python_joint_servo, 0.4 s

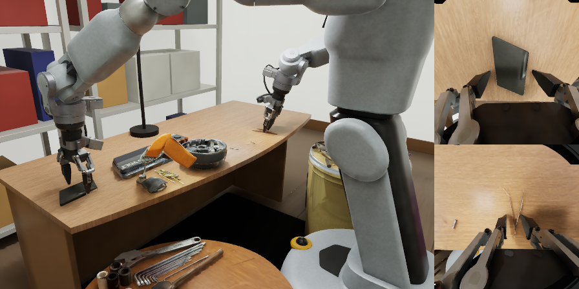R joints -15 29 -47 106 116 -33 52, 437 -264 19, 28 1 -96, 2 -100 0, 31. L joints 154 59 -52 -35 -54 -14 53, 579 502 14, 0 3 -100, -100 -5 0, 88. Camera -213 900 448, 58 -74 -35, -79 -62 1
right.servo_j([-0.263, 0.505, -0.821, 1.843, 2.018, -0.574, 0.910])
right.gripper.move(0.031)
left.servo_j([2.686, 1.021, -0.911, -0.609, -0.945, -0.236, 0.928])
left.gripper.move(0.088)

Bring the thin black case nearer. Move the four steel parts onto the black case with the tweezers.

right.servo_j([-0.257, 0.501, -0.838, 1.839, 2.013, -0.567, 0.902])
left.servo_j([2.691, 1.025, -0.912, -0.600, -0.947, -0.240, 0.934])
